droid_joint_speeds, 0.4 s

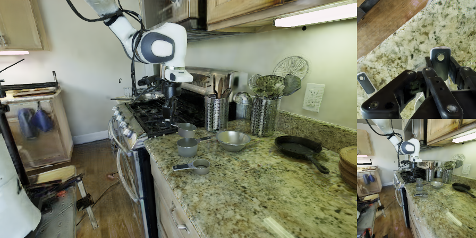R joints 16 8 -5 -129 7 133 47, 501 118 128, -9 7 -99, 66 75 -1, 26. Camera 219 -484 374, 45 83 -33, 87 -49 -4

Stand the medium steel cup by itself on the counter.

[0.08, 0.23, 0.01, 0.36, -0.14, -0.03, 0.10, 1.00]
